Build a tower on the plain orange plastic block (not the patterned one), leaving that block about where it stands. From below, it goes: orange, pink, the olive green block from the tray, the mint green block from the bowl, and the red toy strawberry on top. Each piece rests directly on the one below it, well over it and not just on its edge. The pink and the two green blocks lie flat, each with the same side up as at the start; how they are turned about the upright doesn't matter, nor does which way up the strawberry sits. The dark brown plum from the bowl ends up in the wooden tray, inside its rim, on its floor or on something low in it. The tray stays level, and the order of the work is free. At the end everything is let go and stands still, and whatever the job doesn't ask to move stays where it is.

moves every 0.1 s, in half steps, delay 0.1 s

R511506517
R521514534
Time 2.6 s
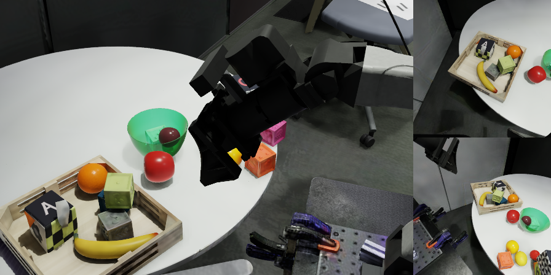C538 R505627400430568523532501595074

R536524553500504500500
R546538563501506498500
R550552560500504496500
R546556558498502495500
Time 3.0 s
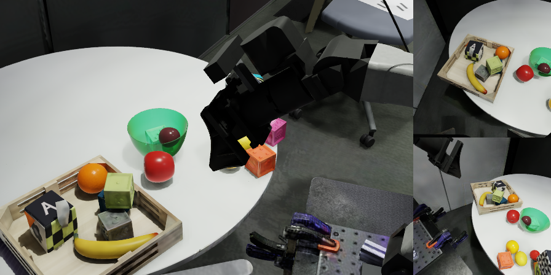C538 R511628411431566529540501592074

R545554560497502496500
R544550562499502497500
R530540538
R531540536500498500500
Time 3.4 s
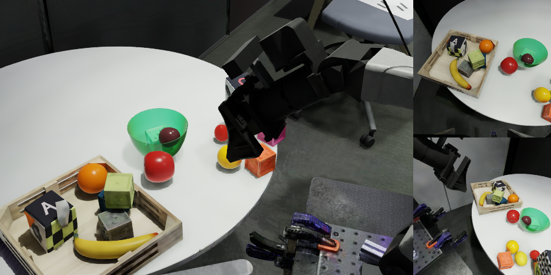C538 R519633422434567534546501589074

R532544542498498499500
R546552558498504499500
R534544543
R529548540497500496500
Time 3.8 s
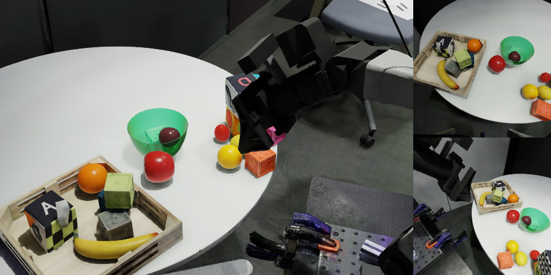C538 R525636431435565539551500586074

R530554545496500495500
R541566560494504494500
R534564543492502494500
R531562539493500496500
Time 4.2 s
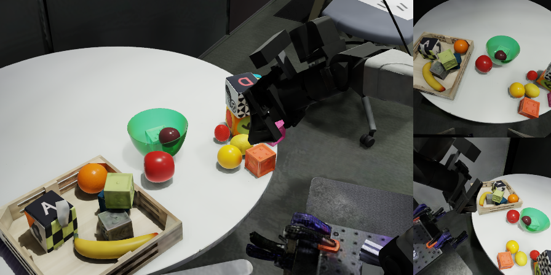C538 R531639440437565543556499583074

R533558545495500497500
R543562559495504497500
R532560542493502496500
R530558541495502497500
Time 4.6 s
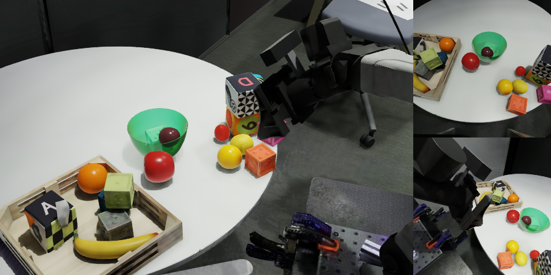C538 R536644450440565546560499580074

R533556545496502500500
R544564557494506499500
R535558541492504498500
R530554541495502497500
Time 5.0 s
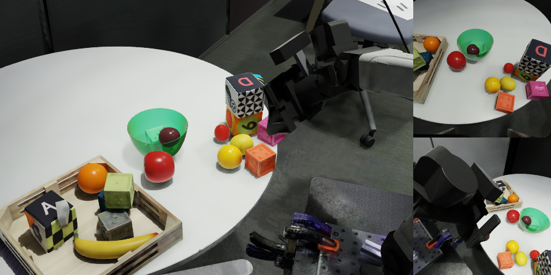C538 R543649458442566549565500576074

R531546548498502499500
R542550565500506500500
R533540554
R531534557502504501500
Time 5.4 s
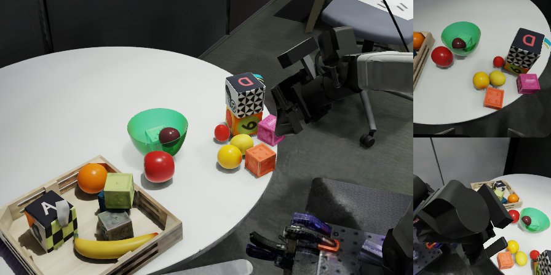C538 R549656465445567550568501573074

R528528562502504501500
R539534577504506502500
R533532558
R531536548500504500500
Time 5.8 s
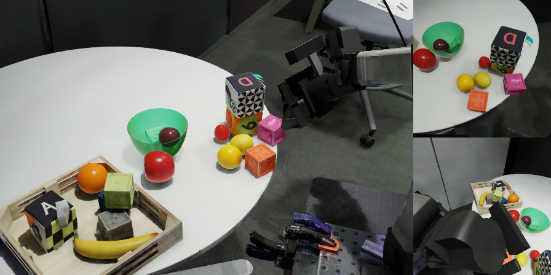C538 R554658475448566555572500569074

R527532544
R526532550499502502500
R529534544
R524534535497502501500
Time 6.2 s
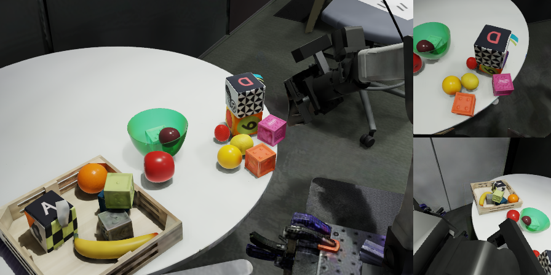C538 R558661482449565557574500567074

R516528522
R511526517
R510526515
R511528517
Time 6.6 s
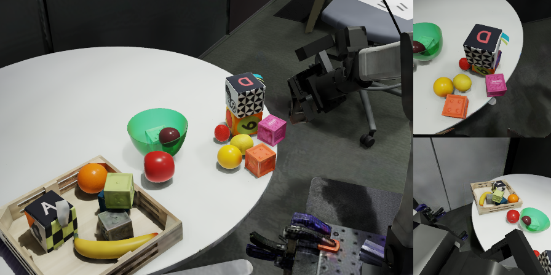C538 R560662485450565557575500566074

R514530516
R514530516
R515530515
R511528510
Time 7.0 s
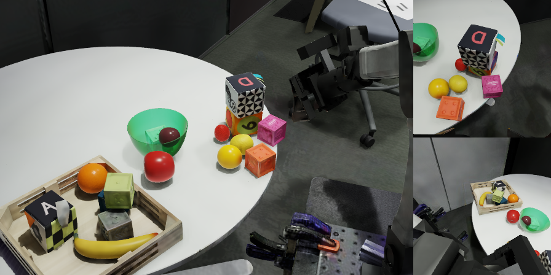C538 R561663488450565558575499566074

R507528504
R504526500
R504526500
R504526500
R504526500
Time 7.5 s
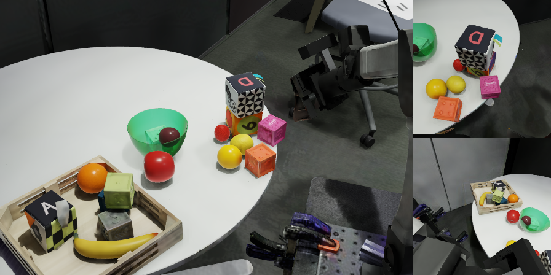C538 R562663489450565557575499566074

R504524497
R502514496
R501504498
hold
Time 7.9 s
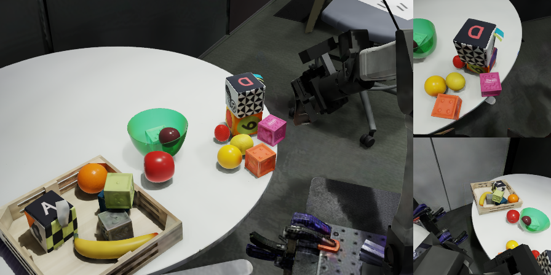C538 R562666489449566556574501567074

hold
hold
R491510509
R483516520
R469530542500498500500
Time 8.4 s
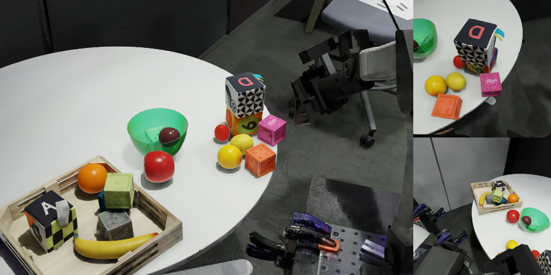C538 R562667490449566555574501567074

R461536556502496501500
R460528554
R460522547504494502500
R463514539504496502500
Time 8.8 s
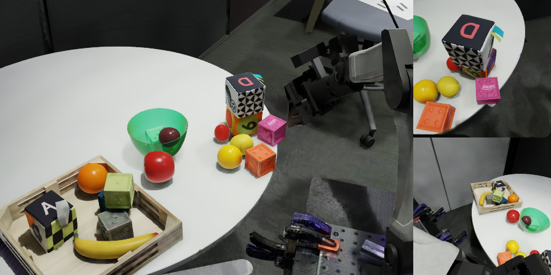C538 R559674497448566554572501569074

R467512541504496502500
R467512532
R469512524502496501500
R472508515
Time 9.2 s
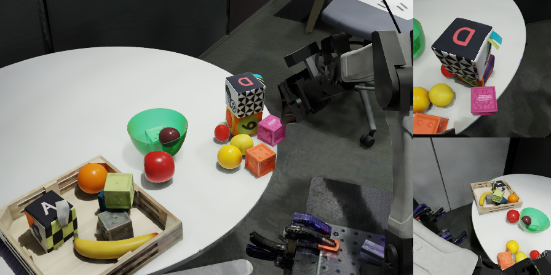C538 R556676503447565554571500570074

R474508511
R476506512
R475508514501496503500
R474508516
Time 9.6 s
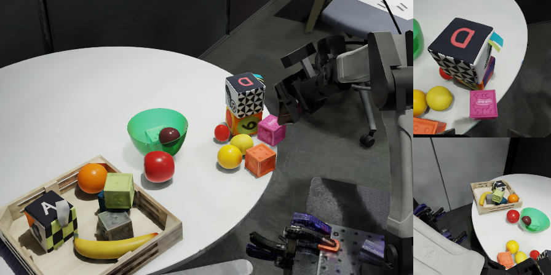C538 R555678505446565554571500571074

R473508513
R476506508
R476502503
R477500501
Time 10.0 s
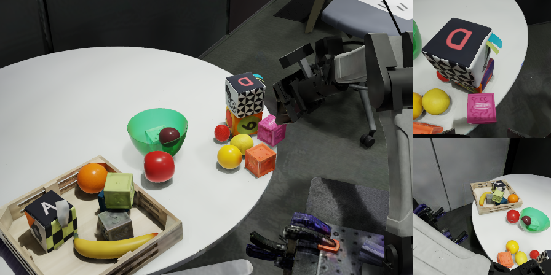C538 R555679507446565553571500571074

R479500500
R479500500
R479500500
R482500500
R489500499
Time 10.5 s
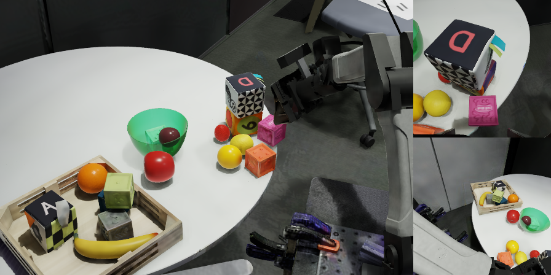C538 R552679507445565553569500572074

hold
hold
hold
hold
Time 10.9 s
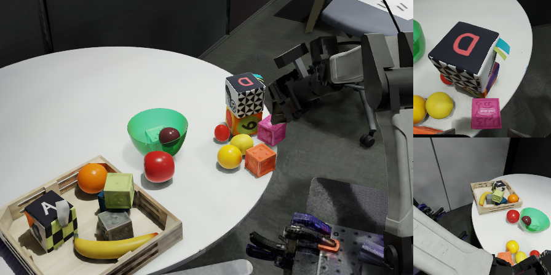C538 R552679507445564553569500572074

R494512515
R484524530500498500500
R480540537
R477546526500494500500
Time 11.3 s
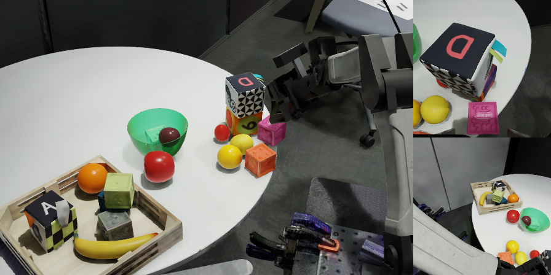C538 R550681512444564553569500572074

R480544517
R485526510
R488516510
R491510509
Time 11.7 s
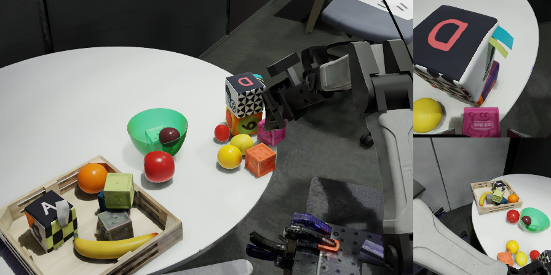C538 R549689513444565551568502573074

R491512509
R490512506
R492516503
R492514503
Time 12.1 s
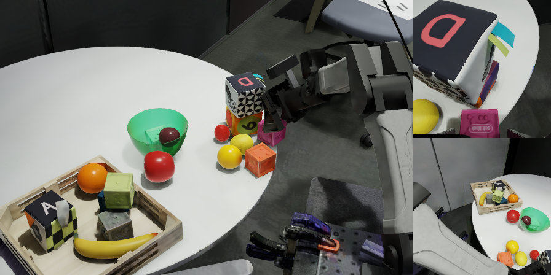C538 R548691514444564552568501573074

R492514503
R494516503
R493514501
R493508501
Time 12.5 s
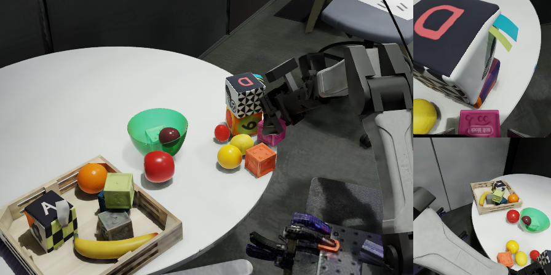C538 R548693514443564552568501573074

R493504501
R495500502
R496500500
R496500500
R496502498
hold
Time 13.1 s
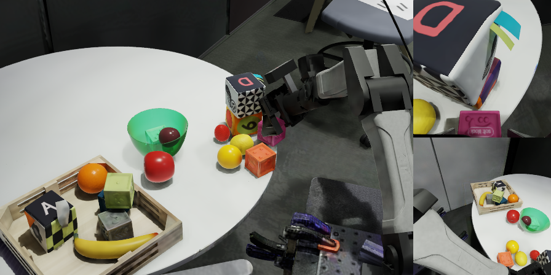C538 R547693514443564552568501573074

hold
R500502500500500500460
R501502498500500500460
R501502498500500500469
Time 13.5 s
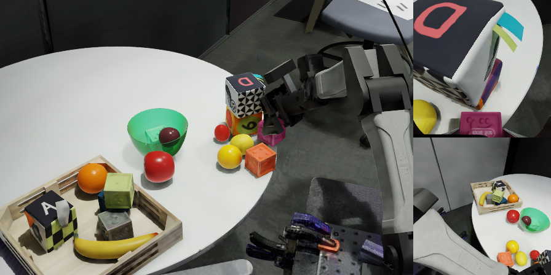C538 R547693514443564552568501574045

R501502498500500500486
R501502498500500500486
R501502498500500500486
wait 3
R502502496
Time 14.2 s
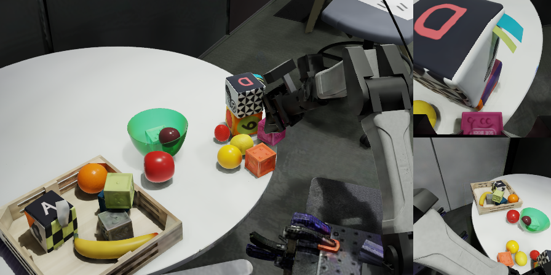C538 R547693515443563552568500574044

hold
R502504496
R502504496
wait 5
R500480504503500499490
R500458509507500499490
R508430506509500500490
R517400502511500501490
R525362482511502501490
R526328464511504501490
R525348475511504501490
R509360453507510499490
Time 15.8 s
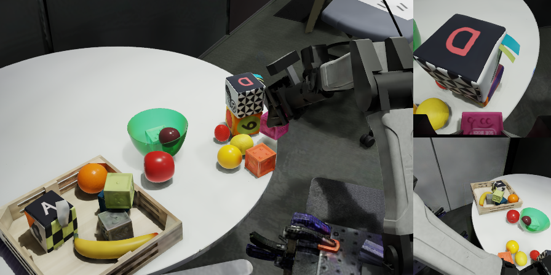C538 R548678510443562554568499573044

R495386420500516500490
R483420396492520498490
R473426405494522499490
R464428422498522499490
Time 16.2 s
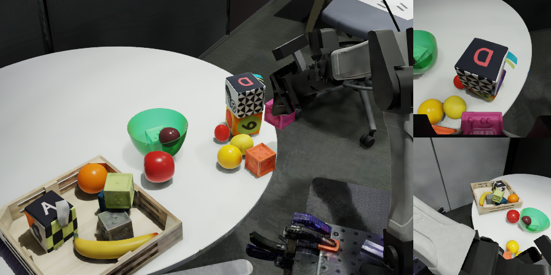C538 R546668497445562556571500570044

R479440446499520497490
R485468460501522498490
R489492469502524496490
R487508468502522496490
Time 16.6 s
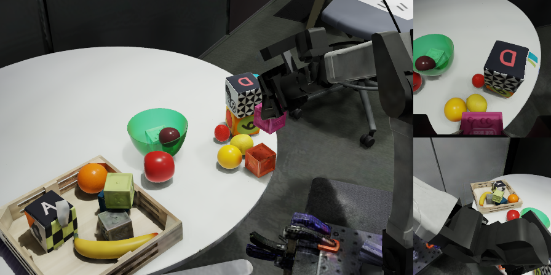C538 R540666488448564556575502566044

R483500480505520498490
R484478496511518501490
R493466514516516504490
R497464523517514502490
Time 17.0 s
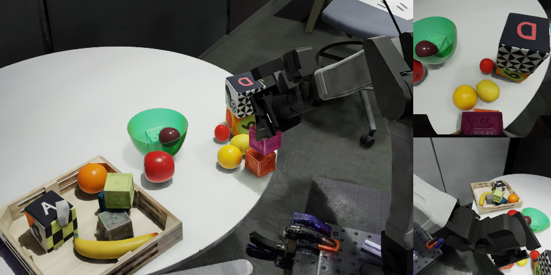C538 R537674481452568555578504563044

R500468525515512501490
R500472522513512500490
R498480517511510501490
R497488514509510500490
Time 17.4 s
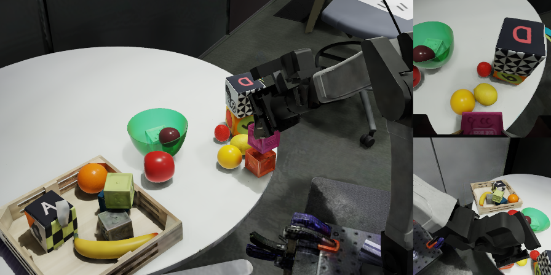C538 R537673483453566559579502561044

R501492512507508499490
R501492512507508499490
R502490513507508499490
R503492511504506500490
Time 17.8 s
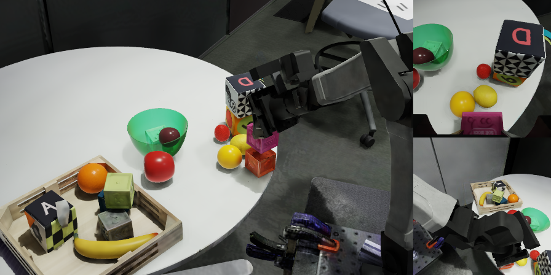C538 R536673483453565560580501560044

R502490510504506500490
R503490508503506499490
R503492508503506499490
R503492508503506499490
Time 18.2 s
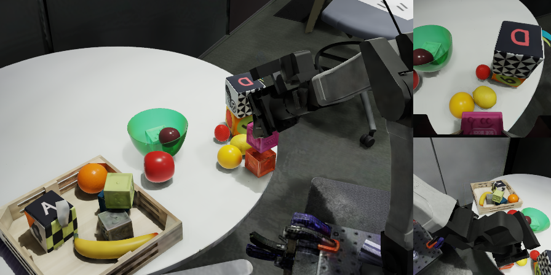C538 R536673484454565561581501559044

R501492507
R499492506
R498492504
R498492504
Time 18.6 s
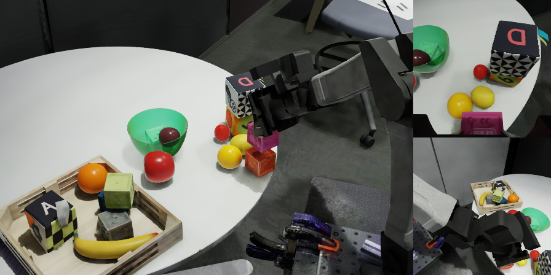C538 R537673484456565562582501558044

R498492504
R498492504
R498494504
R498494504
R498494504
R499494502
R499494502
R499494502
R499494502
R499494502
R499494502
R499494502
R499494502
R499494502
R499504502
R499514502
R499522502
R501530498
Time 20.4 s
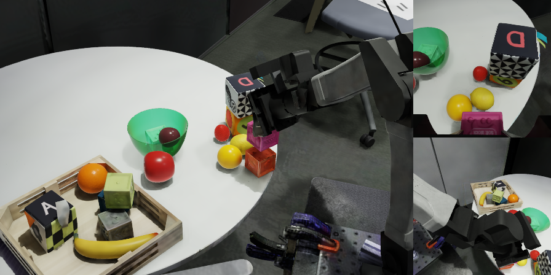C538 R536672485455563564582500557044

R504540493
R506546489493500496490
R507556483491500495490
R509564480489498494490
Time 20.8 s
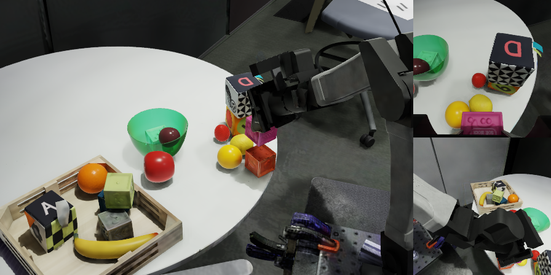C538 R536671487454560566582499557044

R509568480488498496490
R509566478488498496490
R509560478487500495490
R509554478489500494490
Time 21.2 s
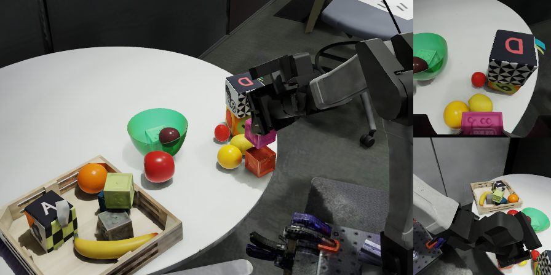C538 R536674487454560566582499557044

R511550479489500494490
R509550478489500494490
R510550476488500493530
R509546478488500496531
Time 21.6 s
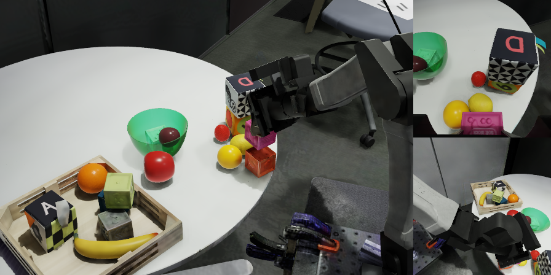C538 R536676486455561565582499557049

R506530485491498495524
R504514493
hold
hold
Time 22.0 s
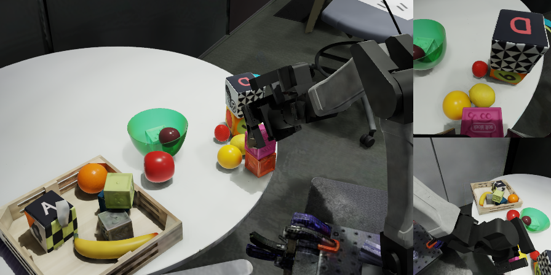C538 R536680485456564563582500557074

hold
hold
hold
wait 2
R500480500
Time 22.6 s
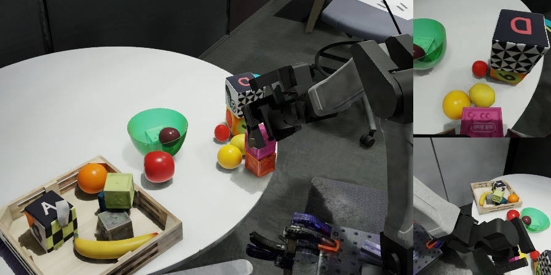C538 R537680484456564563582500558074

R498460504
R494422511
R490382519
R476344524506500501500
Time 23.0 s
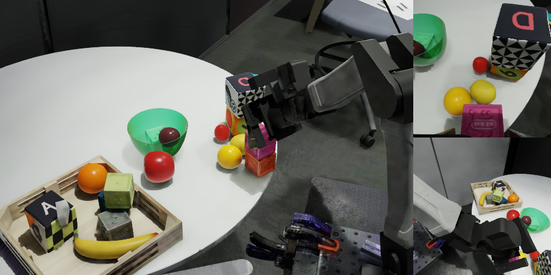C538 R537677484457568560581501558074

R466318522506500501500
R470358509504500500492
R458406494499500497492
R448456479489502494500
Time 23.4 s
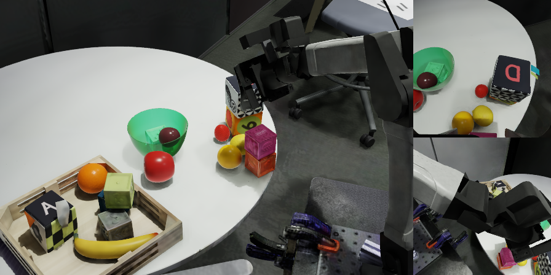C538 R530655491455563563580498560064

R431472481486504493500
R444482491490504497500
R447510493490506497500
R450534492489510494500
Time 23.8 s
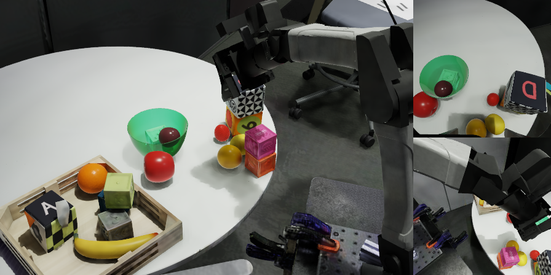C538 R518650488454566559577497563066

R437546499489510494500
R445534498493508496500
R437528496494506499500
R436522500496508500500
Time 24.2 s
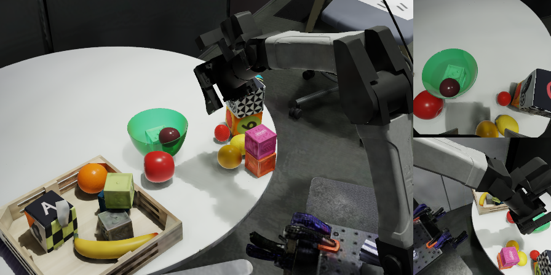C538 R510659487458572555577497563066

R427526509498510499500
R441524505497508501500
R442530499496508500500
R449528498496508500500
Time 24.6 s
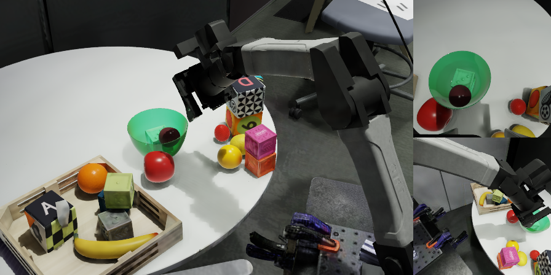C538 R499665487459573554577496564066

R448524504498510499500
R452520502497508501500
R457516500497508501500
R475508500497508501500
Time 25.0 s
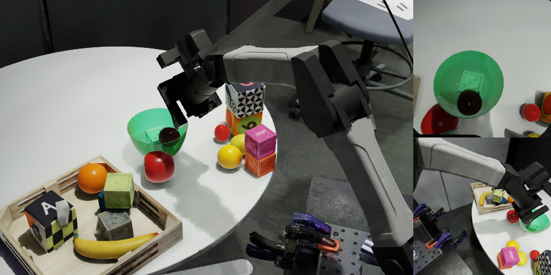C538 R491669487461575554577495564066

R480506503499508502500
R483504502499508502500
R478506502498508504500
R475506500498506504500
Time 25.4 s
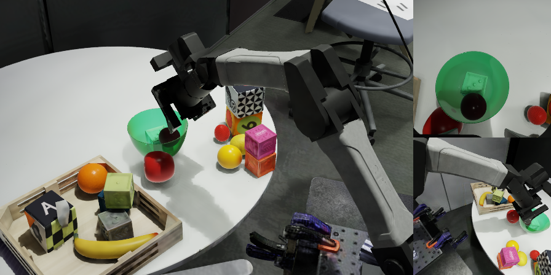C538 R489671488462575554578495563066

R476508499498506504500
R476506499499506502500
R480506499499506502500
R485502499498506504500
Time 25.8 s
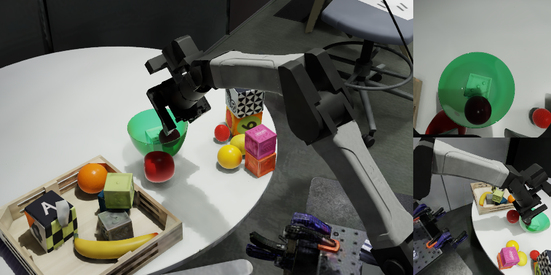C538 R486673488462575554577494563066

R489500499500506504500
R493496501500506504500
R492496503500506504500
R492496503500506504500
R492496503500506504500
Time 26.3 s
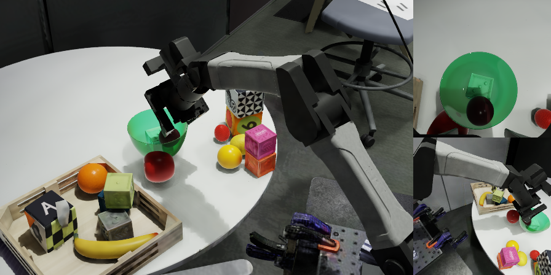C538 R486673487462576553578495563066

R492496503501506503500
R493496501
R496498500
hold
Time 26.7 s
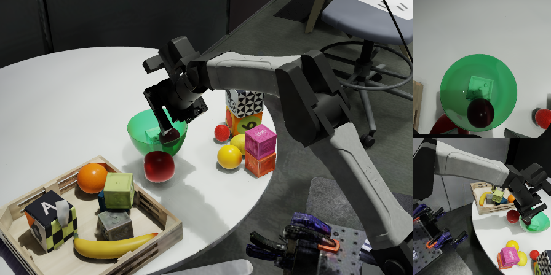C538 R485672487462575555579496561066

hold
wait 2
R493512512501502498500
R485522524502504496500
R482536529501506494500
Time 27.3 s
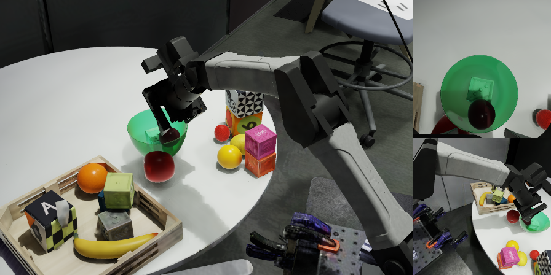C538 R483673490463574556580495560066

R490546519500506491500
R496540507497506492500
R502534501497504492500
R499524502
